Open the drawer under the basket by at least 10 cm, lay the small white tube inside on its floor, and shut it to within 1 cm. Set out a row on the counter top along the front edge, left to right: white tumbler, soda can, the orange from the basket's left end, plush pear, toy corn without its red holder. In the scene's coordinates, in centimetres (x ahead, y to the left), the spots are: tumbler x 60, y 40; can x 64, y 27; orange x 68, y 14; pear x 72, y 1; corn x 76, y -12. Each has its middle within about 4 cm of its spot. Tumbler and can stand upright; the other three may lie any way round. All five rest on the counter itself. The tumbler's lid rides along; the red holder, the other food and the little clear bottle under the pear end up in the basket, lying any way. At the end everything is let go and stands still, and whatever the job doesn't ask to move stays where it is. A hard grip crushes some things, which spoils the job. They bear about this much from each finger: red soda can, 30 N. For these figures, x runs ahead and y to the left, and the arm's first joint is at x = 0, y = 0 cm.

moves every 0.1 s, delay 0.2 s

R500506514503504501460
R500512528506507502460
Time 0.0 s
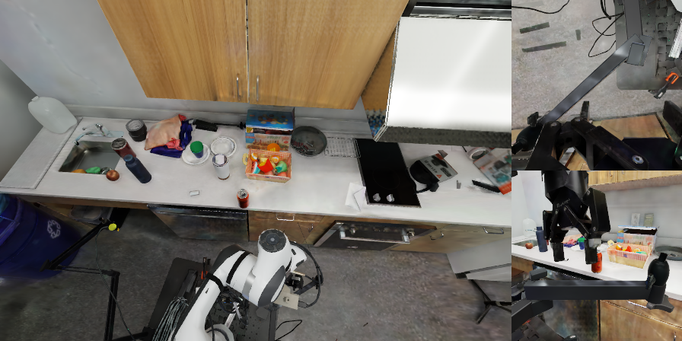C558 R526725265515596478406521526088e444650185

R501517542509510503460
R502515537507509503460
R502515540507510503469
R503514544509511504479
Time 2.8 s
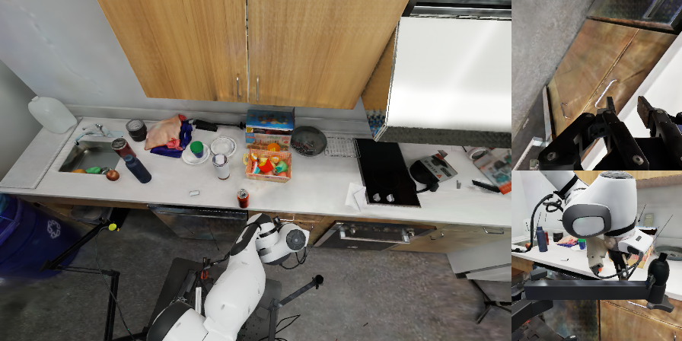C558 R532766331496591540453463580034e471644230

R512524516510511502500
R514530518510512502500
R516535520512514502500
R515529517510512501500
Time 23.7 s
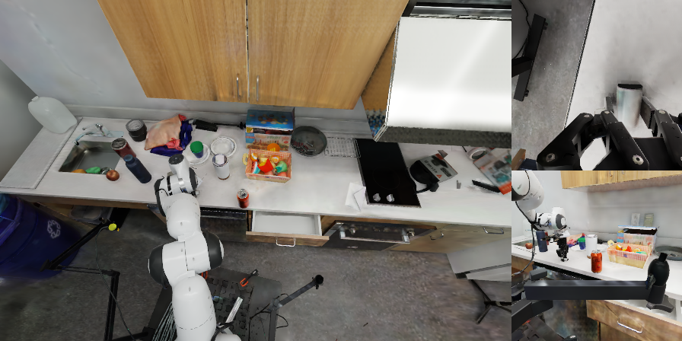C558 R414787388500600500481500598033e449678282

R500500501500500499473
R500500499499500499473
hold
R501500498
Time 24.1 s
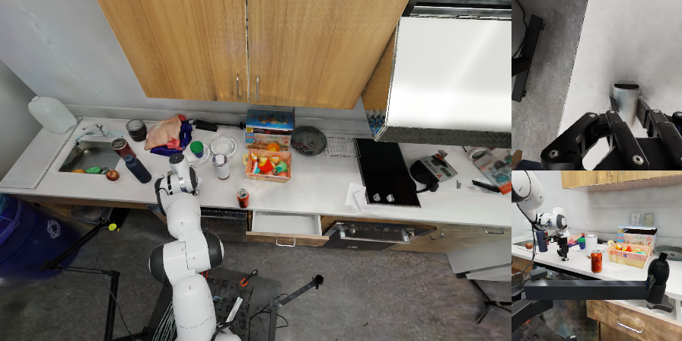C558 R414787390500600501482499598028e449679282

R501500497
R501500497
R501500497
R501500497
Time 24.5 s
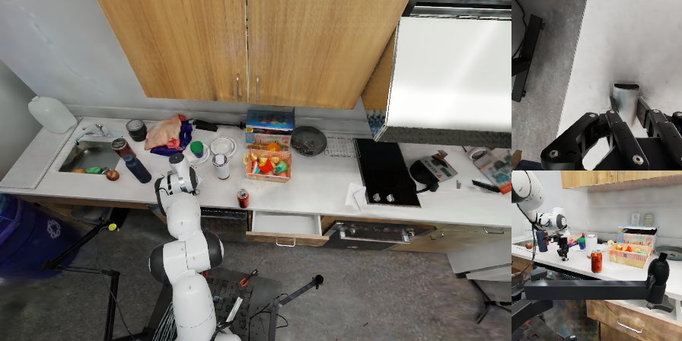C558 R414787390500600501482499598028e449679282

hold
hold
hold
R508481494500498500490
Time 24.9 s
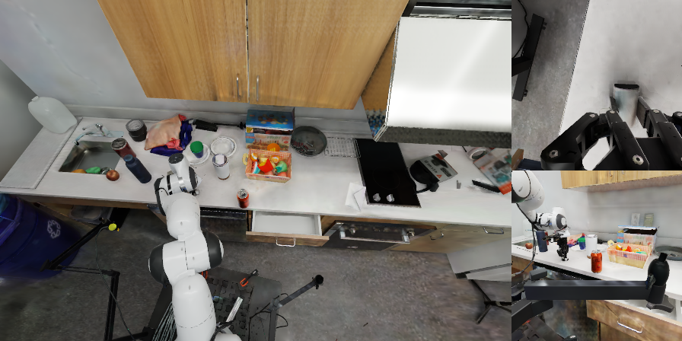C558 R414787389501600500481500598028e449679282

R515462489500496500490
R526461481501490500490
R535465472501486501490
R541476463500483501490
R531486466500487501490
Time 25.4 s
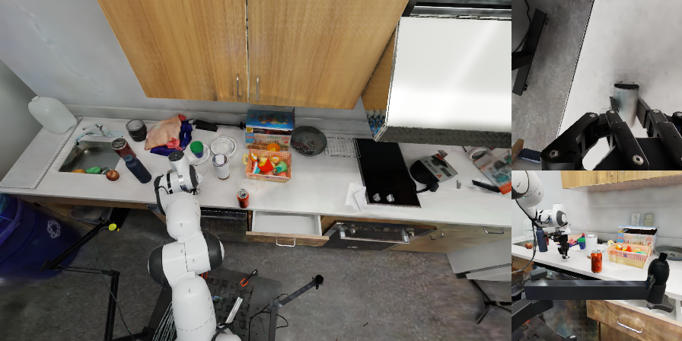C558 R418781389502600500476500597028e450676280

R529492465501487502490
R527494465502486503490
R531495462502484503490
R526494467503487503490
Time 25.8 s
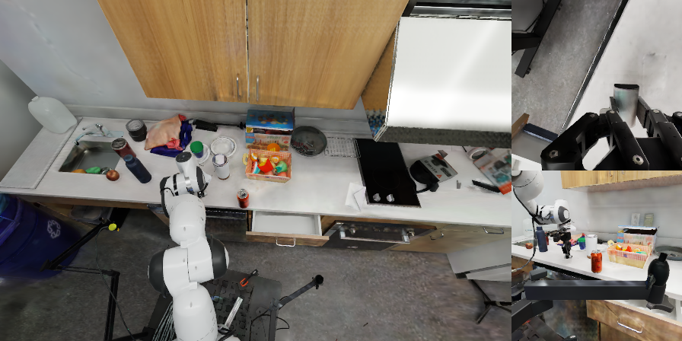C558 R429777382503600498463503593028e455668275

R528493466503487503490
R528493465503485503490
R531493462503484503490
R525493468503487503490
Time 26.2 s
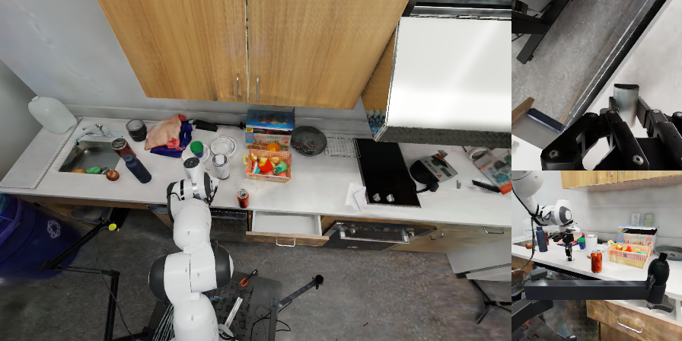C558 R439778374503600497450504587028e459662269

R527493467504487503490
R528493466504485503490
R531493464504484503490
R525493469504487503490
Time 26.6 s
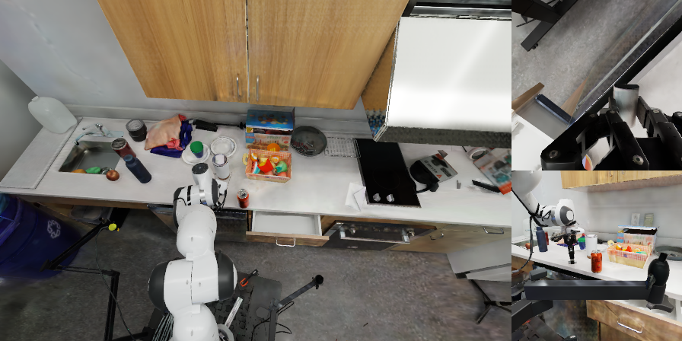C558 R448778367503600497438504578028e462658263

R527493469504487503490
R528493469504485503490
R532493467504483502490
R526493473504487502490
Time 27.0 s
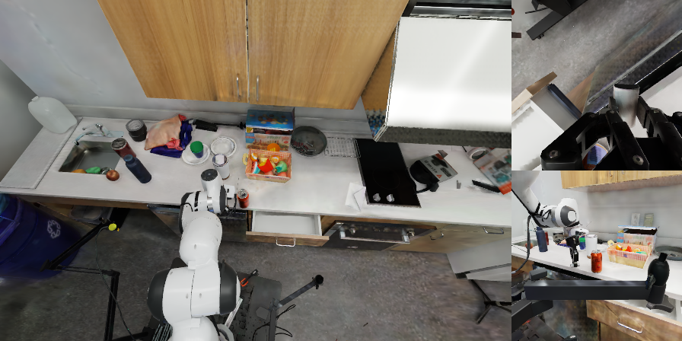C558 R458778359502600497427503569028e464654257

R529494475504487502490
R532494477504485502490
R538495477505483502490
R529495482505487501490
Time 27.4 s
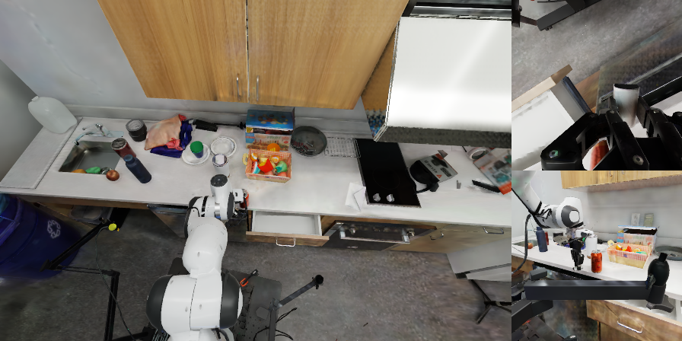C558 R468778352501600496418503557028e466651252

R532495485505489501490
R534495487505489501490
R540496489505488501490
R534496491505491501490
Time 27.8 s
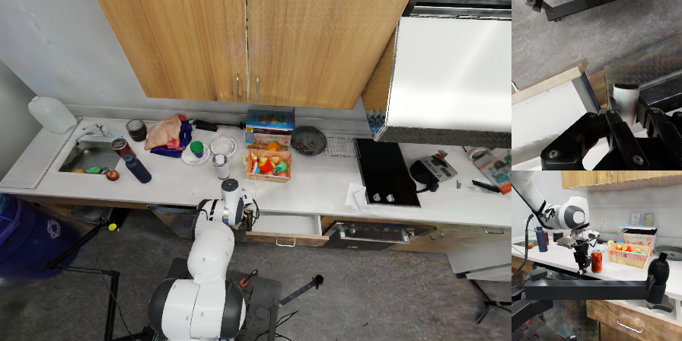C558 R479778347501600496411502545028e468650249

R536496494505491501490
R537497497505491501490
R541497500504490501490
R534498502504492501490
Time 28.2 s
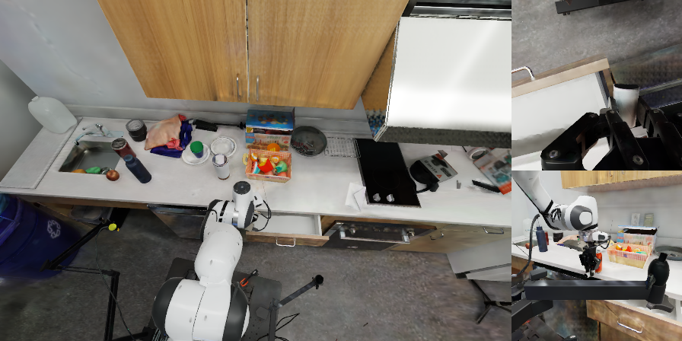C558 R490778345500600497407501536028e470650248

R536499506504491501490
R538500510504491501490
R543501512504490501490
R536502512504492501490
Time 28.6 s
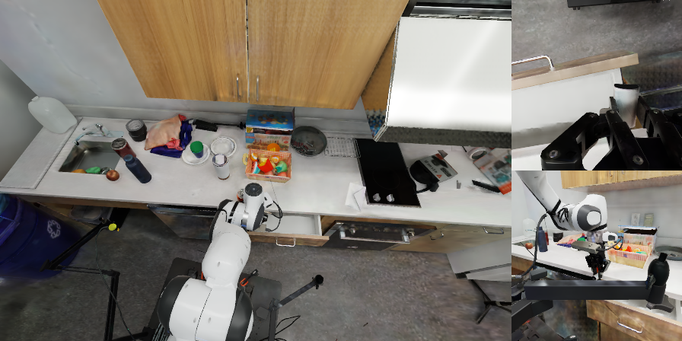C558 R502778343501600497404501527028e473650248

R537508511503492501490
R537513511503491501490
R541517512503490501490
R532514511503492501490
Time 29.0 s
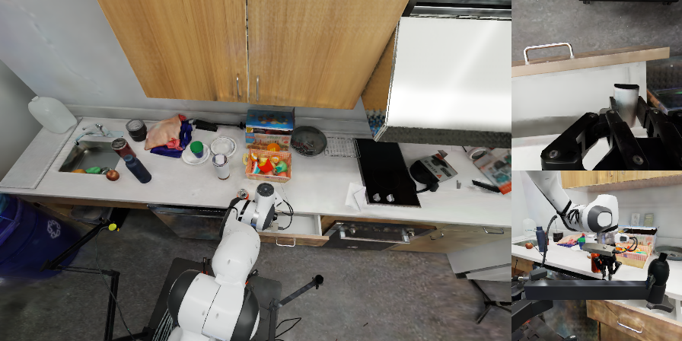C558 R514779344501600498402501518028e477652250

R524524511503494501490
R517533510504495500490
R513542510504496500490
R511536509504497500490
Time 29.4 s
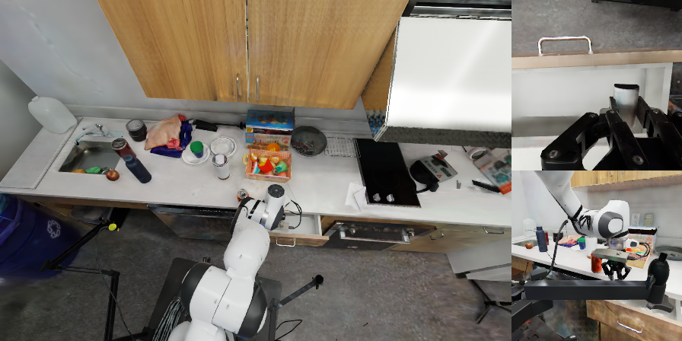C558 R523784344499600497401500511028e482656254

R509538509504498499490
R508539509504499499490
R506543509504499498490
R506534508504499498490
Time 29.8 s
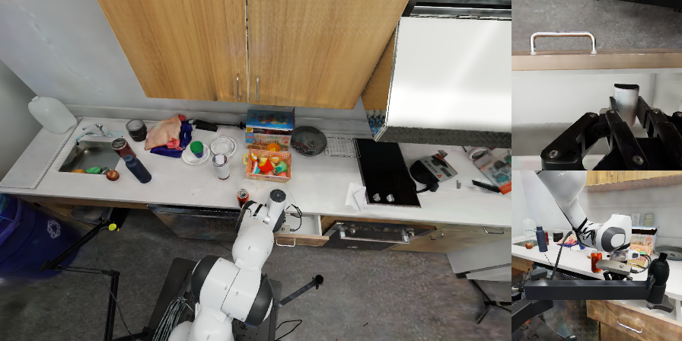C558 R524796345498600497400498509028e486661260

R505536508504499498490
R505535509504500498490
R505534509504500498490
R504525509504500498490
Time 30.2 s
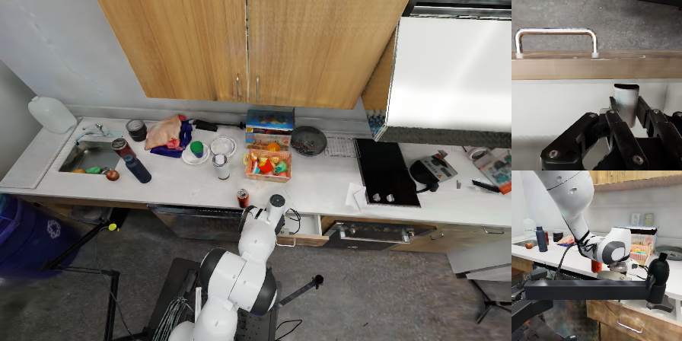C558 R525808344498600497400498508028e489666265

R504521509504500498490
R504517509504500498490
R504515509504500498490
R503513509504500498490
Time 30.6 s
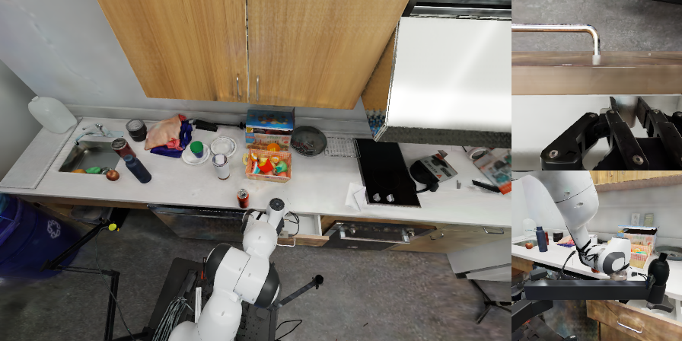C558 R525817344498600497400498507028e492671269

R503511508504500498490
R503509508503500498490
R503508508503501498490
R503508508504501498490
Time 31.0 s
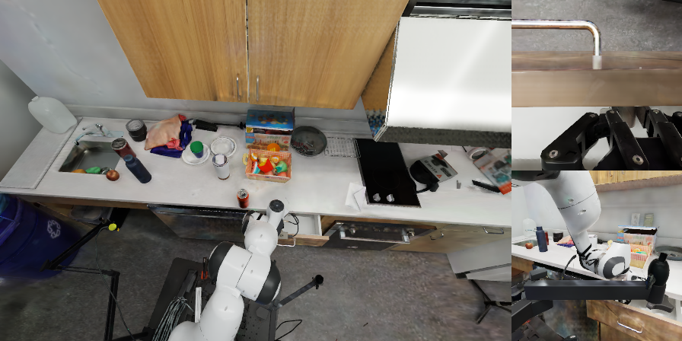C558 R525822345498600497400498507028e493674271

R503508508504501498490
R503506508504501498490
R503503508504501498490
R503500508504501498490
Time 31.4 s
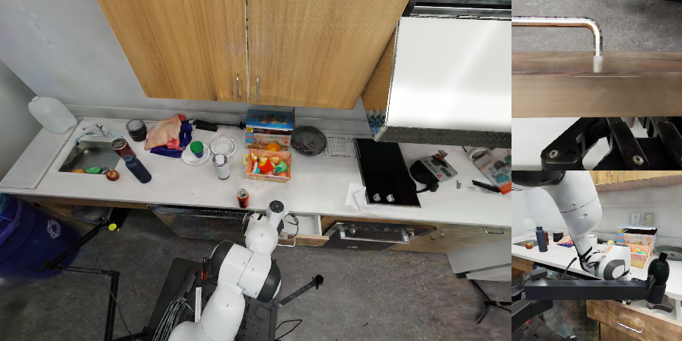C558 R525824345498600497400498507028e494676272

R503499508504501498517
R503498507504501498517
R502498507504501498517
R501498505503501498510
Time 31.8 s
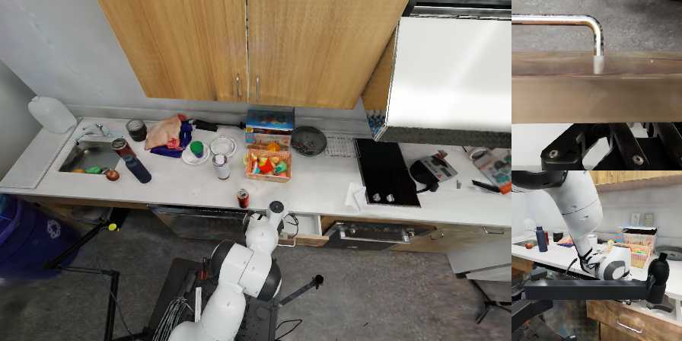C558 R525825345498600498400498507031e494676273

R500499502
hold
R499500497
R499500497
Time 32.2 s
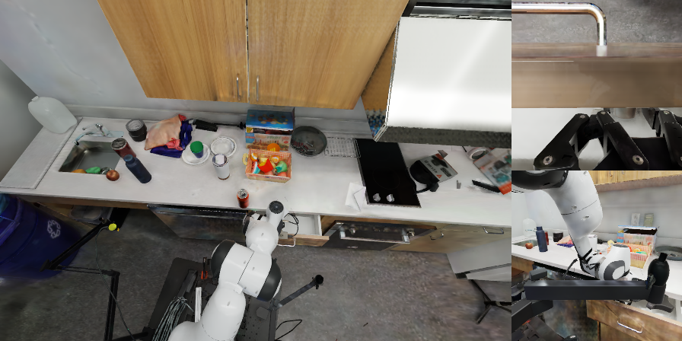C558 R526825347500600501400499507045e494677273

R499500497
R499499498
R499498499
R500498499
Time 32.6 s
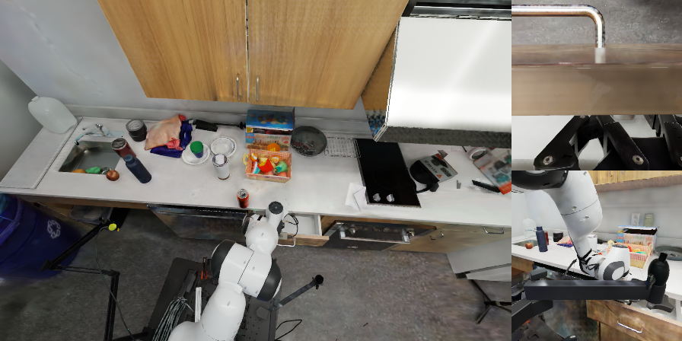C558 R526825347500600501400500508045e494677273

R500498499
R500498499
R500498499
R500498499
R500498499
R500498499
R500498499
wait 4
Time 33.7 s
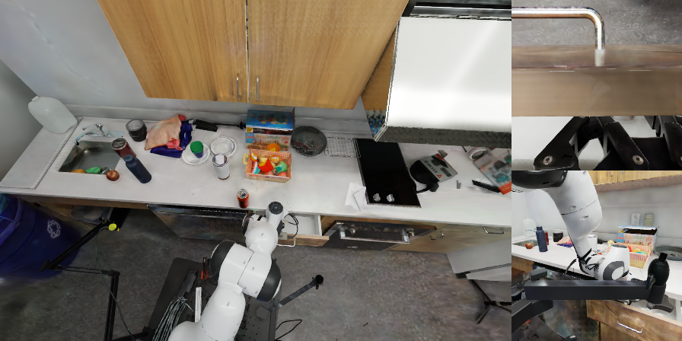C558 R526825347500600501400500508045e494676272

hold
R500476500
R500451501
R499429500
R497415496
R499417480499500500476
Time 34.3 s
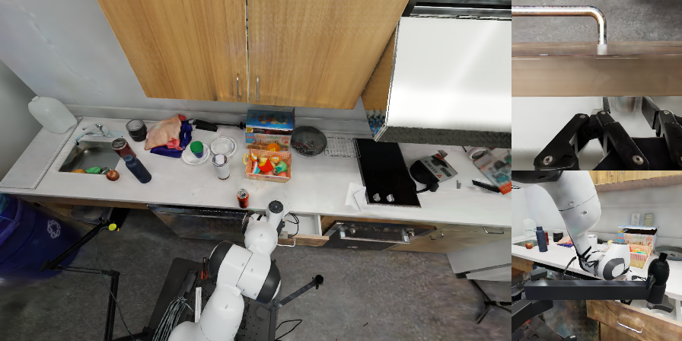C558 R527819348501600502400501508045e492673270

R502426465500500499476
R506452451501500498479
R509475444502500498488
R511490442502499497500
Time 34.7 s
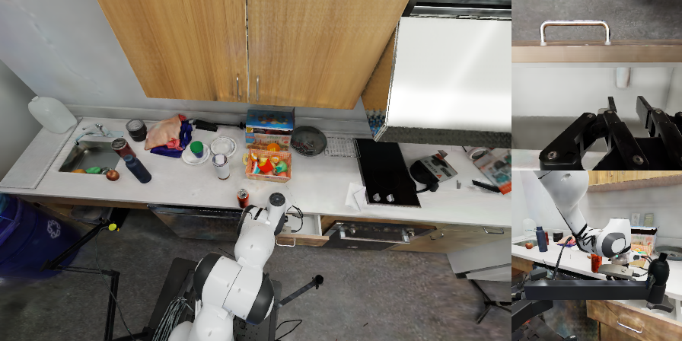C558 R529796345505600503400504509027e486660259

R510498456503498497500
R511501459503498496500
R513502461504498494500
R515502458504497493500
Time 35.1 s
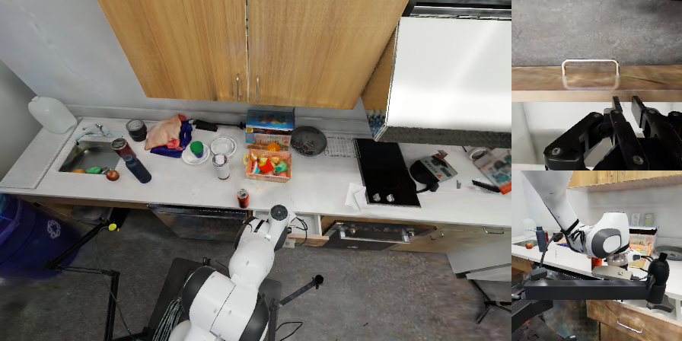C558 R532792330508600504401507510020e483653249

R513501466504498495500
R510512473503499496500
R509524482503499497500
R510535485502499497500
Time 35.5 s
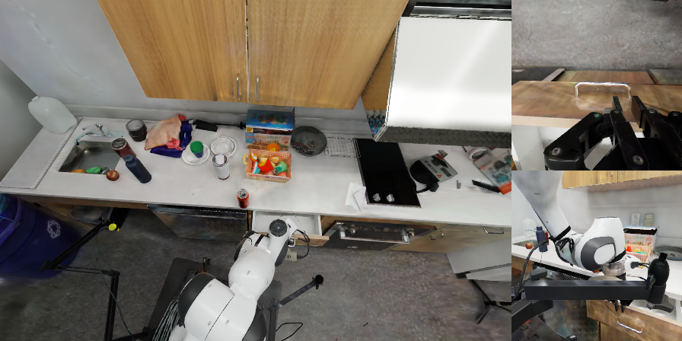C558 R536794318513599507401513510020e482651245

R508532492
R507539500
R506543508
R506550512
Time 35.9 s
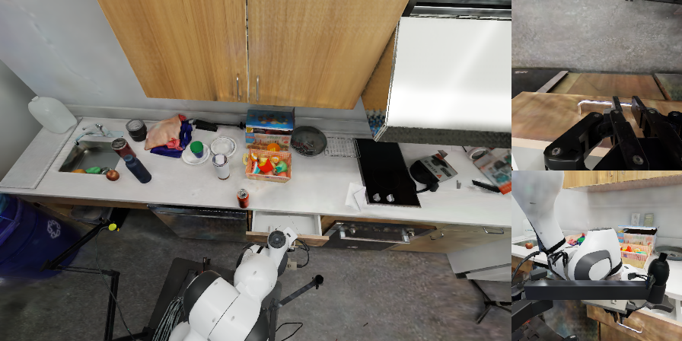C558 R537801311516598509402515509020e484652246

R508542512
R510541516
R512539519
R513530524
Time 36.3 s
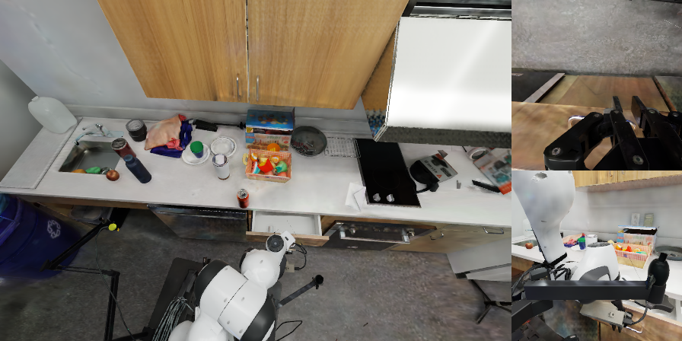C558 R536812311515598509401515509020e488657253

R512523528
R512515531
R512510533502500499500
R511509542506500500500
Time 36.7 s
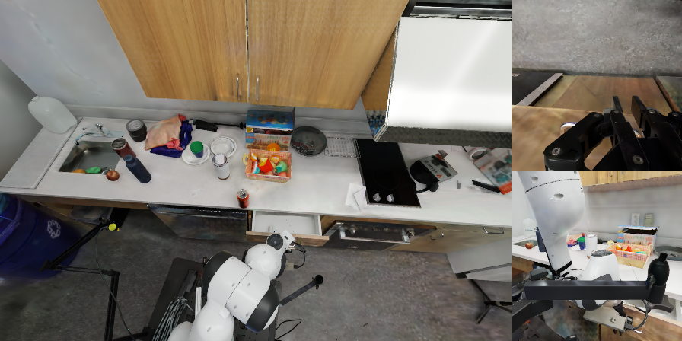C558 R536818315516598509401515509020e491662260

R510509550511500500500
R509509545510500500500
R510509554514500500500
R510509560515501500500
